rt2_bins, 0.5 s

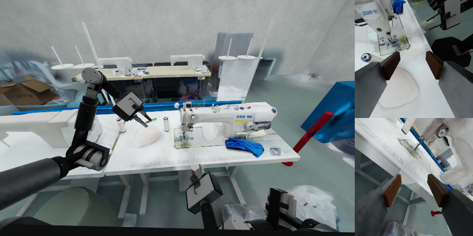R 445 -84 34, 95 5 -31, 26 -69 68, 44. L 613 172 202, -15 -66 -74, -98 22 0, 44. Base. Head 0 37. Camera 126 -4 604, 79 3 -61, 2 -100 -2

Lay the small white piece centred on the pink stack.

0 127 129 122 85 105 144 102 128 128 128 128 128 128 102 128 128 128 128 128
